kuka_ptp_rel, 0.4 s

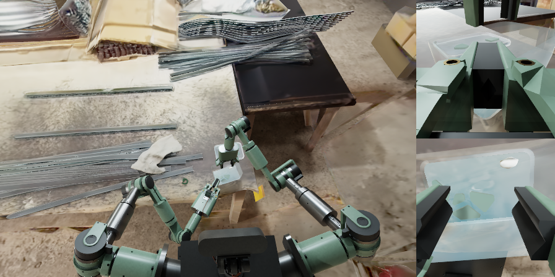R joints 159 -102 -97 -55 13 118 27, 501 -65 95, 2 1 -100, 12 -99 0, 47. L joints 24 92 49 -99 27 104 -138, 414 -3 79, 85 -51 -12, -52 -86 1, 0. Camera -117 48 1321, 55 -1 -84, -6 -100 -2

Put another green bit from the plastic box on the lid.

R: PTP_REL {A1 -0.03, A2 -0.42, A3 0.28, A4 -0.02, A5 -0.36, A6 1.31, A7 1.40}
R: GRIP(48.5)
L: PTP_REL {A1 -0.30, A2 -0.18, A3 -0.17, A4 -0.65, A5 -0.60, A6 -0.57, A7 0.41}
